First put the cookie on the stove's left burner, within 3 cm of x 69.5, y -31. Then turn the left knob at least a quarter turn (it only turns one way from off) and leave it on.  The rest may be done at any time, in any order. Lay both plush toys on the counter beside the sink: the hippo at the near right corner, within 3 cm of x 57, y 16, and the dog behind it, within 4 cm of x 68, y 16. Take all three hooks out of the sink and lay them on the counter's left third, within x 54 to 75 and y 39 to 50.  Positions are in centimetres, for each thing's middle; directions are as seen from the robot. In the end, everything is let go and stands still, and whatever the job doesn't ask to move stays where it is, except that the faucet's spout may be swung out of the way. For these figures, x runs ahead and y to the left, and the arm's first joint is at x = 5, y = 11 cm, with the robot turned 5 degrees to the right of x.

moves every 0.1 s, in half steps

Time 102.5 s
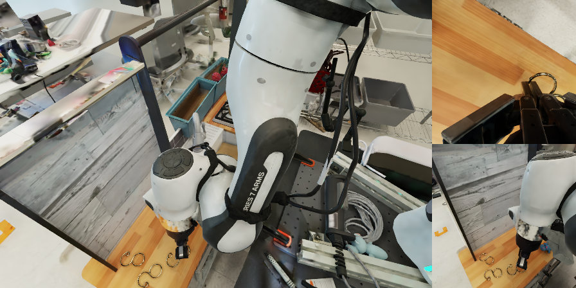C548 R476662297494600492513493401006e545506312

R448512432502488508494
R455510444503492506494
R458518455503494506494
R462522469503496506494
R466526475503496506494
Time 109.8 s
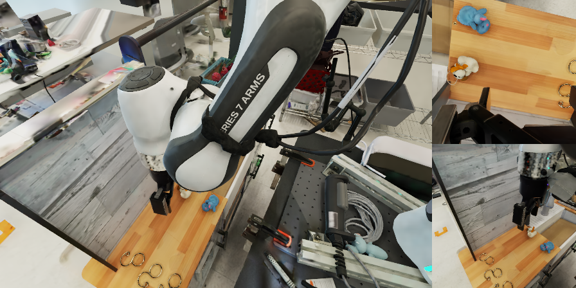C548 R472630319499600500479500402089e558486312

hold
hold
hold
hold
hold
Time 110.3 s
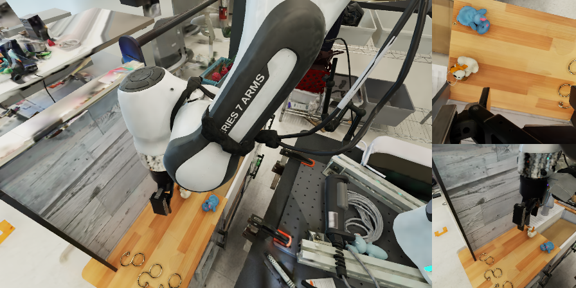C548 R472631319500600500479500402089e558486312

done
